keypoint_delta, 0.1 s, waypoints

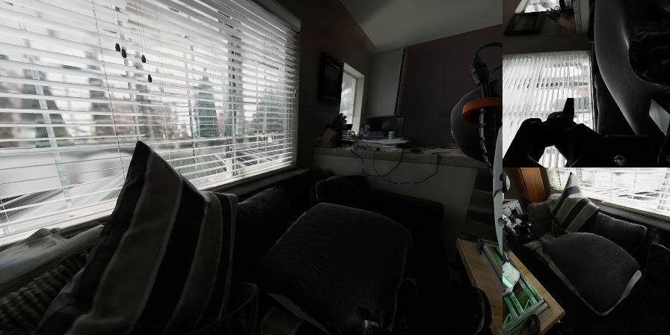R 178 349 239, 22 -1 98, -6 100 2, 87. Camera 371, -1 21 98, 100 3 0

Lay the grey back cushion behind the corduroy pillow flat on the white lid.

R507491509503486494512495501
